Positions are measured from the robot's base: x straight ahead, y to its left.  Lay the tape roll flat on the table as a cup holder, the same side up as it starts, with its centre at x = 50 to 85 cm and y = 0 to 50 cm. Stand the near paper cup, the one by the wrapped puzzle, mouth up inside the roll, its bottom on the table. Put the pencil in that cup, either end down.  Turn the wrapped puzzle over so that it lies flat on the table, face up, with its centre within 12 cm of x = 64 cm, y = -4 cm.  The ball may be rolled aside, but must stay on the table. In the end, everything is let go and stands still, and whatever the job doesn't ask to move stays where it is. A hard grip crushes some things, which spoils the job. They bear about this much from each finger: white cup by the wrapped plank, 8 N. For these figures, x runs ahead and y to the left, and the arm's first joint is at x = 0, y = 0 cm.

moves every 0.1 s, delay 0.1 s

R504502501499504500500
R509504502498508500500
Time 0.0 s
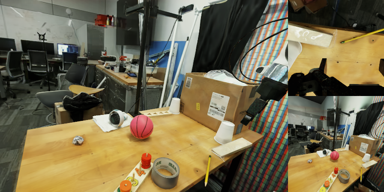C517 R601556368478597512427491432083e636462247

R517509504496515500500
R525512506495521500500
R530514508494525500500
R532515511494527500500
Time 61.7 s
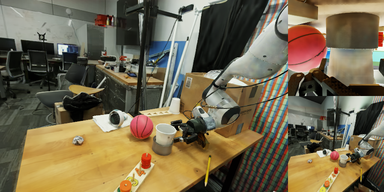C517 R534588387407525472529500404083e602474336

R513491504
R516474505501500495500
R518458505503501491500
R515444500506500485500
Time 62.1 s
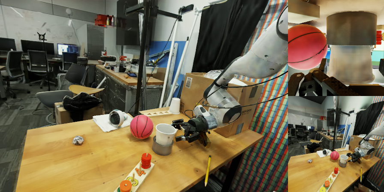C517 R538585389408527471530499405083e604472333

R511436494509499481500
R512449482512496478500
R513466472515494477500
R516483465516492478500
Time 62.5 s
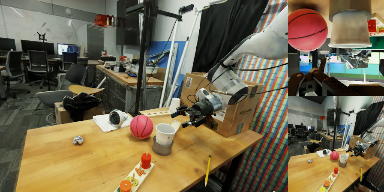C517 R542569389416544468536502407083e605462320

R518495463517491479500
R520503464517490480500
R520507465517490481500
R520511466517490481460
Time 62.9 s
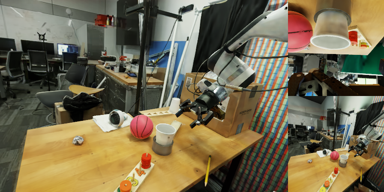C517 R547569380432565466549507413083e605456307

R519514466518490482460
R518518465518489482460
R518521465518489482465
R519522465519488482473
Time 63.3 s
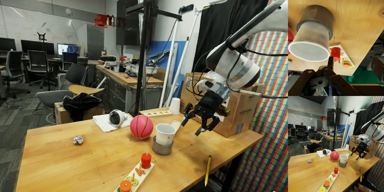C517 R553575372449580469562509422054e605453297

R519522465519488482482
R520520465519488482490
R520518466519488483500
R520515466519488483500
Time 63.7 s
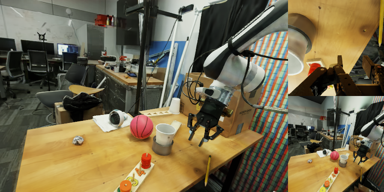C517 R559582364470592476574507433036e606451287

R519512468518489485500
R515507475515492489500
R514504478513493491500
R513503482512494492500
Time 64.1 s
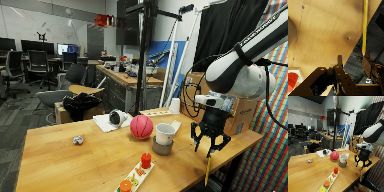C517 R563586357486598485582503442036e606451279

R512503484512495493500
R510503486511496494500
R509502487510496495500
R509501489509497496500
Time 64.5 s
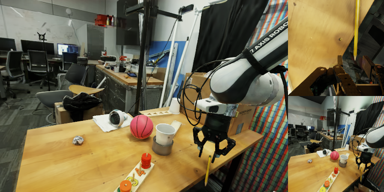C517 R566588353494599491585500448036e607451273

R508501490509497496500
R509502491509497496500
R508501492508497497500
R507500494507498498500
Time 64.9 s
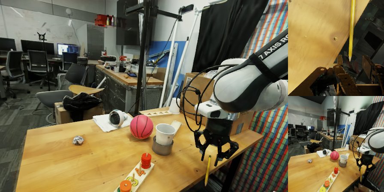C517 R567589351500600495587498451036e607451269

R506499497505500500500
R505499499505501501500
R504499500505501501500
R504499500504501501500
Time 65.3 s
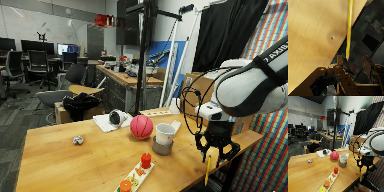C517 R568589350501600497587498452036e607452267

R504499499503500501500
R502499499
hold
hold
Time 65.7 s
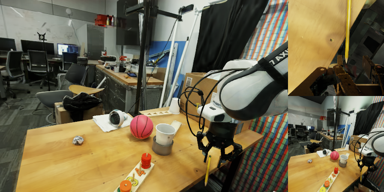C517 R569588350500600500587500451036e607452265

R498500499
R497500499
R497501499
R497501499
R497501499
R497501499
R498501500
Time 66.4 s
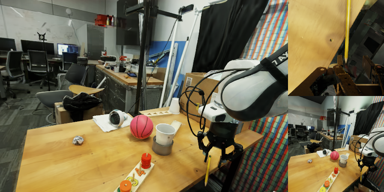C517 R569588350500600500587500451036e608452264

hold
hold
hold
R500506501
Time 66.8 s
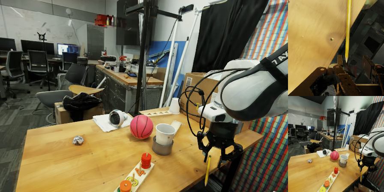C517 R569588350500600500587500451036e608452265

R500511501
R499523501
R500530501500501500500
R500529501
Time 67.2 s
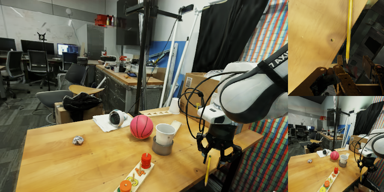C517 R569592350499600501587501452036e607451269

R500528500
R500525501
R500521502
R501519502
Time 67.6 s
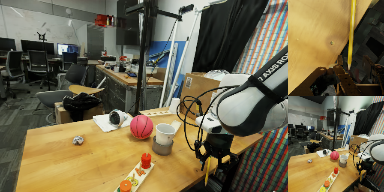C517 R568599350499600500588501452036e604451277

R502516502
R502514503
R502513503
R503509503
